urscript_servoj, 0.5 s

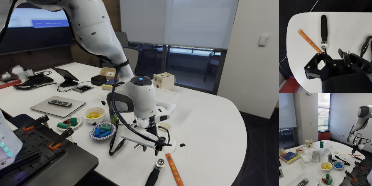R joints -38 43 -6 -122 34 171 -80, 373 -421 90, 10 -7 -99, -4 100 -8, 54. Camera -72 -651 614, 76 48 -43, 53 -85 -2
servoj([-0.6641, 0.7439, -0.1125, -2.1364, 0.6006, 2.9766, -1.3926])
rq_move(98)

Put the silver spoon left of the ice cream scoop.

servoj([-0.2582, 1.0636, -0.4255, -1.4690, 0.3933, 2.2276, -0.6605])
rq_move(99)
